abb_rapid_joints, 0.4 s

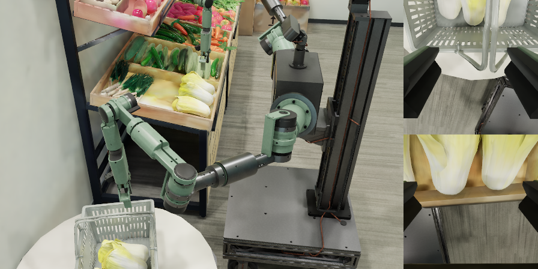R joints 49 26 -40 -104 116 82 52, 375 -469 439, 4 -1 -100, -8 -100 1, 74. L joints -1 30 -19 -82 -101 107 -55, 498 529 422, -9 -2 -100, 26 -97 0, 52. Camera 109 1551 1407, 11 -82 -56, -99 -14 0
T_ROB_R: MoveAbsJ [49.4,26.5,-40.1,-104.2,116.0,81.7,51.7], vmax, fine, tool0;
T_ROB_R: g_MoveTo 74.5;
T_ROB_L: MoveAbsJ [-1.3,30.4,-18.8,-81.7,-101.2,106.6,-54.5], vmax, fine, tool0;
T_ROB_L: g_MoveTo 52.1;

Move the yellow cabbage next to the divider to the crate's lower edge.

Stop;
